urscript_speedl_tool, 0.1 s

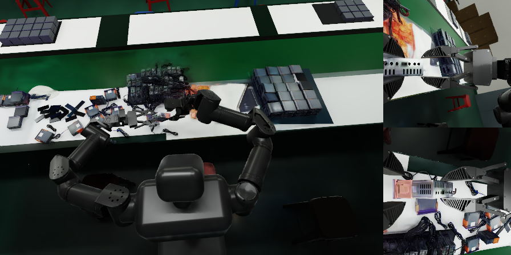R -138 1010 629, -59 79 15, -17 -30 94, 38. L -223 1013 615, 94 22 24, 17 30 -94, 28. Camera 1232, -2 88 48, 100 2 0

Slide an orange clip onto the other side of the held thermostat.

speedl(in_tool([-0.013, -0.002, -0.050, 0.00, 0.00, 0.00]), a=5) # right
rq_move(152) # right
speedl(in_tool([0.002, 0.012, -0.006, 0.00, 0.00, 0.00]), a=5) # left
rq_move(207) # left
